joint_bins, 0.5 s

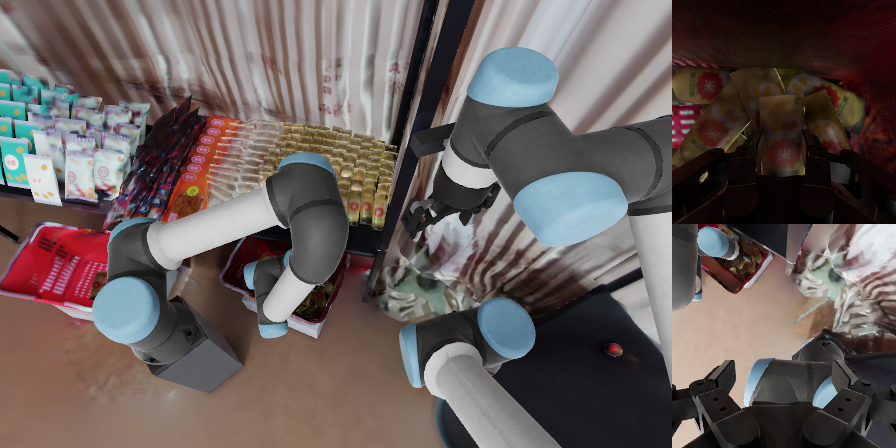R joints -226 -133 107 -62 -90 -5, 108 -204 876, -3 -1 -100, 37 -93 0, 85. L joints -206 -19 131 -207 -85 -58, 250 57 176, 10 -5 -99, -28 -96 2, 33. Camera -193 -31 1397, 50 0 -87, 4 -100 2

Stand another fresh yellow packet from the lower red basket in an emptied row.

128 128 128 128 128 128 255 128 128 128 128 128 128 127
